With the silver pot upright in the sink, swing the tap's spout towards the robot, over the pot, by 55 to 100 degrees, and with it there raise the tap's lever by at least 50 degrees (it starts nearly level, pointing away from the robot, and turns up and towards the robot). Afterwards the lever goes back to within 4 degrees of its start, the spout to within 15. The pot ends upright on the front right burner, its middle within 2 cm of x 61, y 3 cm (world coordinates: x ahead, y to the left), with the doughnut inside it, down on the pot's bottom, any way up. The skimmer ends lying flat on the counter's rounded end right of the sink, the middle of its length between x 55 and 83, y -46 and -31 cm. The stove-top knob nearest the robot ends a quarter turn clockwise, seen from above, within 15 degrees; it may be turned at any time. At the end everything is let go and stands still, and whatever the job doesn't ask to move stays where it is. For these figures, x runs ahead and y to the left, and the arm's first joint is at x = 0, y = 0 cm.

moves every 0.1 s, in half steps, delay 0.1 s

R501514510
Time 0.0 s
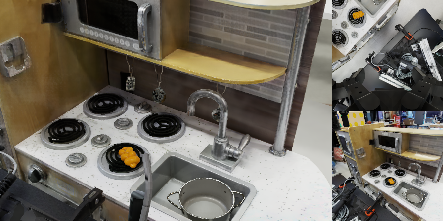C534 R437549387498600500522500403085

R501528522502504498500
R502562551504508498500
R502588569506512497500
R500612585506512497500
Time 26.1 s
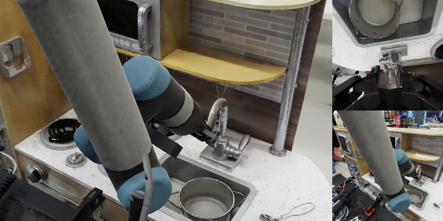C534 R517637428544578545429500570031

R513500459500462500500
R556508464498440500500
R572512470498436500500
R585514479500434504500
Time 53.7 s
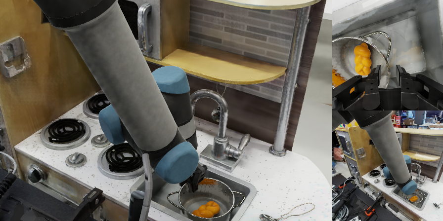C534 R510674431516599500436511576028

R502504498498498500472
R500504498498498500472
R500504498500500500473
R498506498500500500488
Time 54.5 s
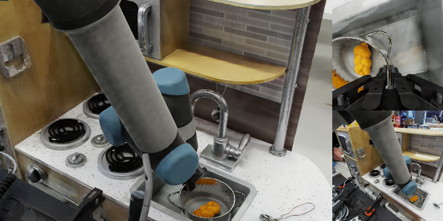C534 R511675431517599499436512576006

R496506498
R496506498
R496504498
R496504498
R496506498
R496504498
R496504498
R496504498
R496504498
R496504498
R496504498
R496504498
R496504498
R496504498
R496504498
R496504498
R496488498
R496472498
R496432498
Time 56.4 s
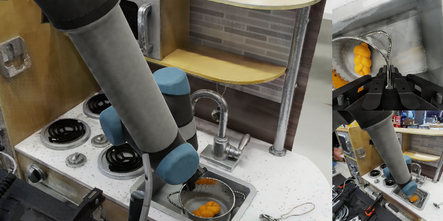C534 R510673431516599499435511575006

R500402498
R500388500
R502396500
R502424500
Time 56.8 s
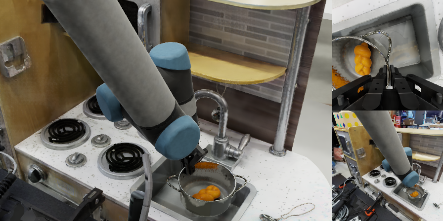C534 R510657430516599499435511575006

R502446500
R502472500
R502484500
R504492500
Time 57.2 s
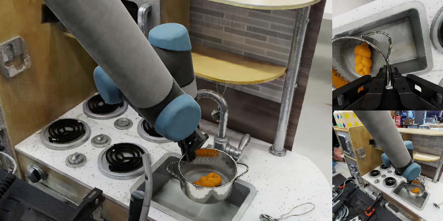C534 R510651430516599499435511575006

R504492500
R504492502
R504492502
R502494500
hold
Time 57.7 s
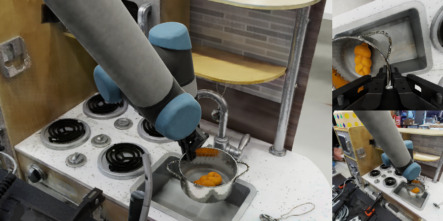C534 R510650430516599499435511575006

hold
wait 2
R487500509
R474500517
R442498536500498500494
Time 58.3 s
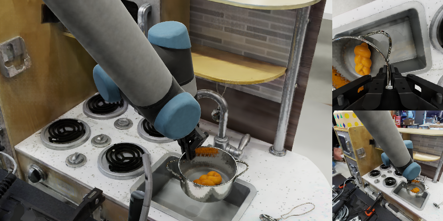C534 R509650431516599499435511575006

R420496547500496500494
R401496557500494500494
R401496557
R401496557500494498494
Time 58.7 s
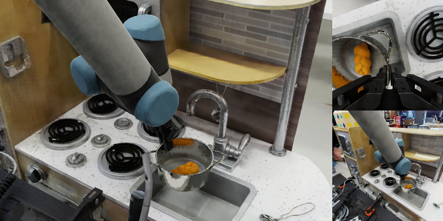C534 R495649439516599500434511574006

R401496557
R399498557500494500494
R399498557498496500494
R401498553498494500494
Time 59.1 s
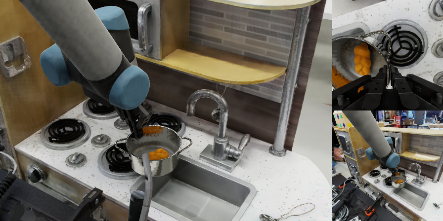C534 R475648451516599501431511572006

R406498552
R429506540
R448516530500498500494
R474524513
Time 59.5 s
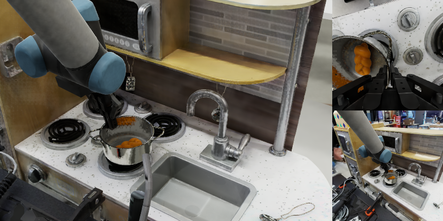C534 R462649459517599501430511570006

R487526505
R496524500
R498522500
R498516500500500500524
